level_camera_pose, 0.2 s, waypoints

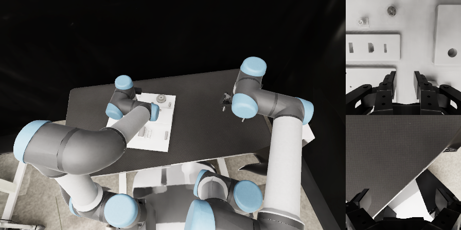R 251 779 469, 1 100 -1, 80 -1 -60, 85. L -236 997 601, -1 100 0, 99 1 -12, 25. Camera 1085, -2 86 51, 100 2 0
R563695367501600499580499440085 L441749400499600500599501488025

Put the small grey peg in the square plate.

L469754415499600500599501488025
